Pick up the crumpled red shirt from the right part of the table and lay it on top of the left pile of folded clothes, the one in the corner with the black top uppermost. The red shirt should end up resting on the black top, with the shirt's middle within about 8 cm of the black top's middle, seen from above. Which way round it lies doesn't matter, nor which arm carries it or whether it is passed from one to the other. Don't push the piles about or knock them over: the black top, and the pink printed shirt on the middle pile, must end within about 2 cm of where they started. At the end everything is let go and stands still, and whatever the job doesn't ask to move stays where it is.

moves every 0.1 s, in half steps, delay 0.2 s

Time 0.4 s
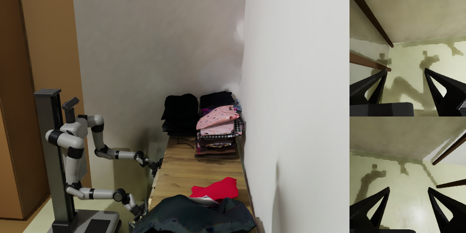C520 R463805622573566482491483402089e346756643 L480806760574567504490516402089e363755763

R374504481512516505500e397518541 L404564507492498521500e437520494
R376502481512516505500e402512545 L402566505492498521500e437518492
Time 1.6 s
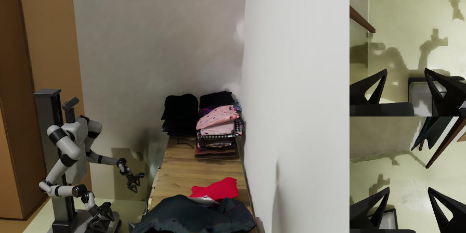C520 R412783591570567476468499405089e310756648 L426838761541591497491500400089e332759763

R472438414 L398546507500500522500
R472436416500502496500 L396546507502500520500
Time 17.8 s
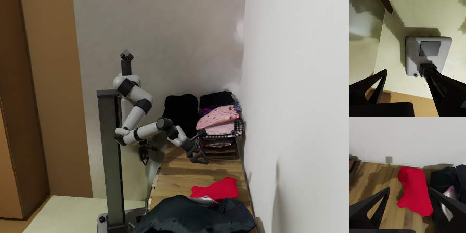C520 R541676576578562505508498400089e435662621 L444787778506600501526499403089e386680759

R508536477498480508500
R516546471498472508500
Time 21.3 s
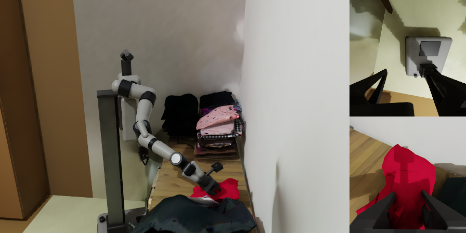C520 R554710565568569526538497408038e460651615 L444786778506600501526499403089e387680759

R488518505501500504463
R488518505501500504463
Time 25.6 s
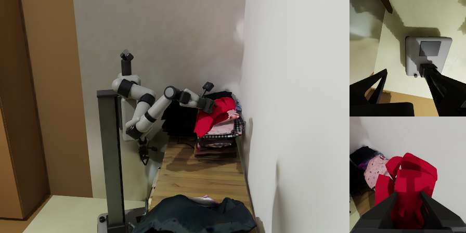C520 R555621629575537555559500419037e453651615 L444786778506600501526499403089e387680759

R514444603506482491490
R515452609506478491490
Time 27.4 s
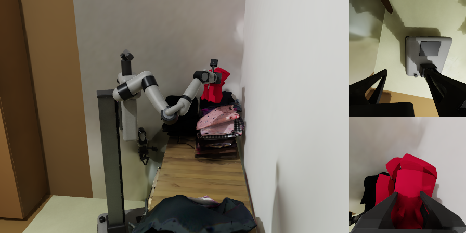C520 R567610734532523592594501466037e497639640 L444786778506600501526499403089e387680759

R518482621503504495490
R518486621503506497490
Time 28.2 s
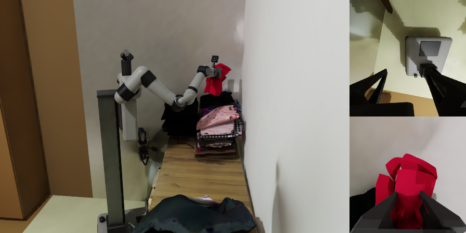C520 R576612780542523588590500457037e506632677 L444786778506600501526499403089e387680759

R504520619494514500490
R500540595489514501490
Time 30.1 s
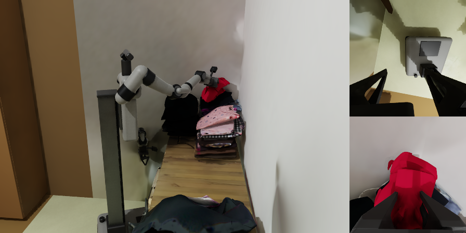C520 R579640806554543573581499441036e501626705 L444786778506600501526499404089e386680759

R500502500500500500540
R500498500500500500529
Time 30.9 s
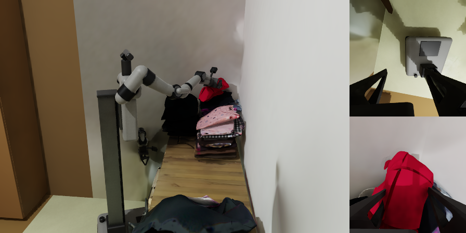C520 R579642806553543573581499441088e501626705 L444786778506600501526499404089e386680759

R483462477503500497500
R475438460507500496500
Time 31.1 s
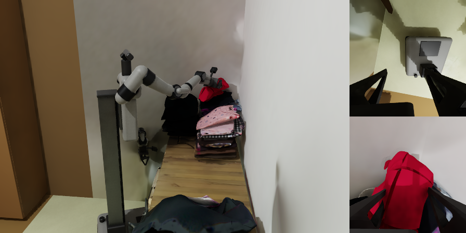C520 R578640806553543573581499441088e501627704 L444786778506600501526499404089e386680759

R471430445507502496500
R468422442508502494500
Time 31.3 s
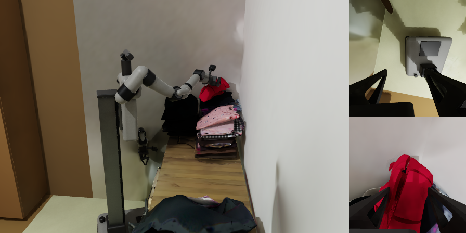C520 R575634803554540574581499442088e502630701 L444786778506600501526499404089e386680759

R469420446510500494500e494538482
R470414449510500494500e491534496
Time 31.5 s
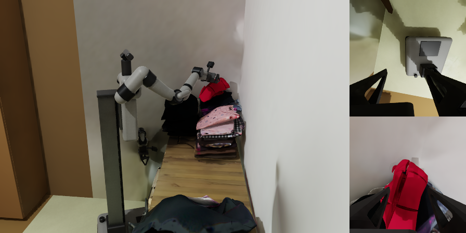C520 R571626798555537575581498442088e502634697 L444786778506600501526499404089e386680759

R472412449512502495500
R471424468510498494500
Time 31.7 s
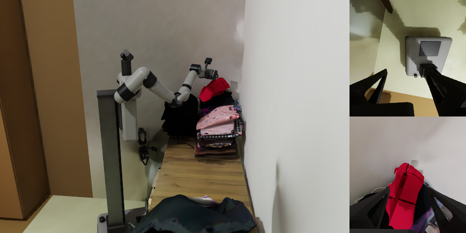C520 R568618792557533575580497440088e502637695 L444786778506600501526499404089e386680759

R482440473509500496500
R494470482e493508511
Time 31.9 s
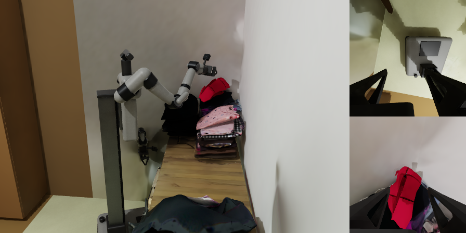C520 R564609789556529577581498442088e501638695 L444786778506600501526499404089e386680759

R498484491e493508513
R498496499
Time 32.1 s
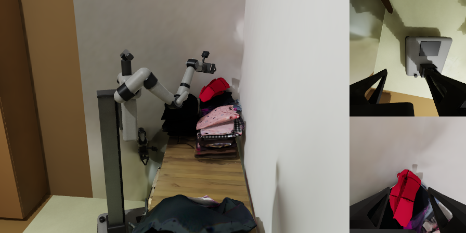C520 R564606787558528577580497440088e501639696 L444786778506600501526499404089e386680759

R498494499
R498494499
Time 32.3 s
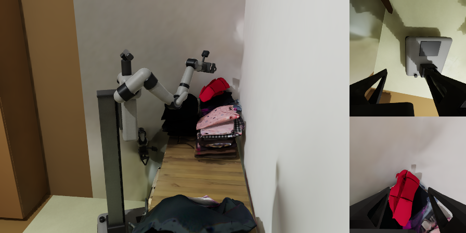C520 R564607787558528576580498440088e501639697 L444786778506600501526499404089e386680759

R498494499
R499494498
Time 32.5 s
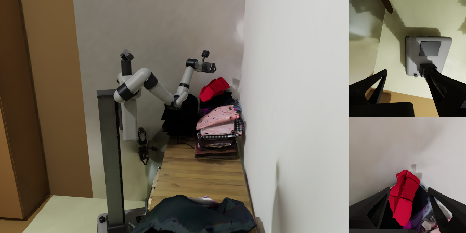C520 R564607787558528577580498440088e500639697 L444786778506600501526499404089e386680759

R501496498
hold
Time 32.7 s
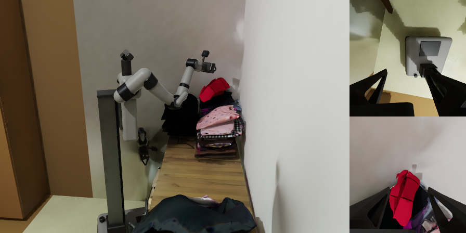C520 R564606787558528577580498441088e500640697 L444786778506600501526499404089e386680759

hold
hold
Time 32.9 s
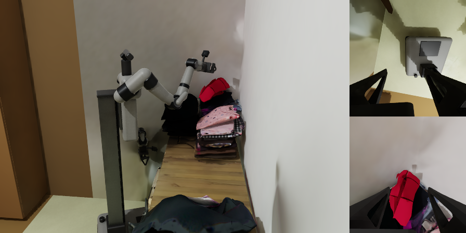C520 R564606787557527577580498441088e500640697 L444786778506600501526499404089e386680759

hold
hold
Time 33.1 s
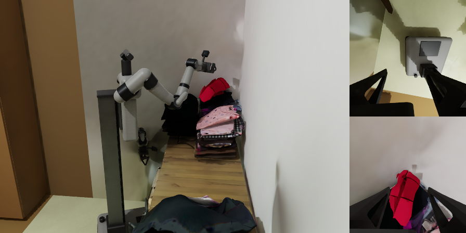C520 R564606787557527577580498441088e500640697 L444786778506600501526499404089e386680759

hold
hold
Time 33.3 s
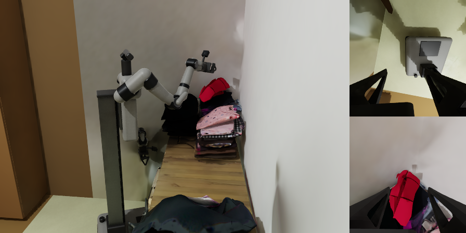C520 R564606787557527577580498441088e500640697 L444786778506600501526499404089e386680759

hold
hold
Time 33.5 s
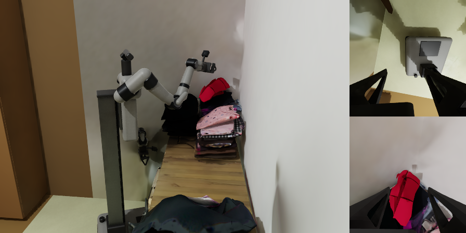C520 R564606787557527577580498441088e500640697 L444786778506600501526499404089e386680759

hold
hold
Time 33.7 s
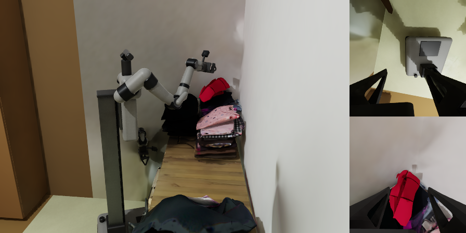C520 R564606787557527577580498441088e500640697 L444786778506600501526499404089e386680759

hold
hold
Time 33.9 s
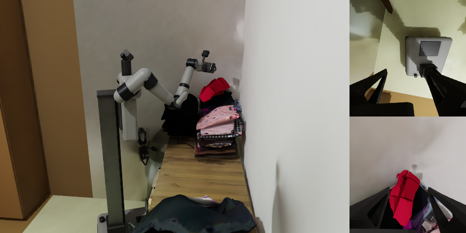C520 R564606787557527577580498441088e500640697 L444786778506600501526499404089e386680759

done
